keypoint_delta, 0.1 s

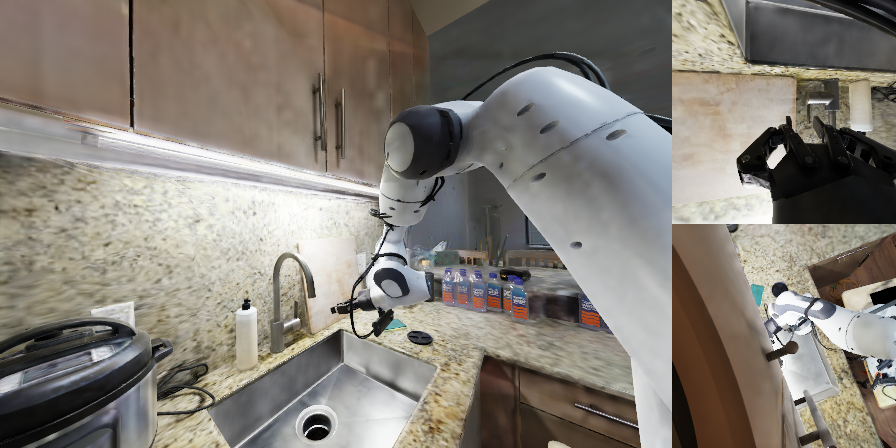R -3 305 787, -80 38 46, -50 -2 -87, 43. Camera 587, 0 -1 100, 100 2 0

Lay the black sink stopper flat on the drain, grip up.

R535489498517523507504521487
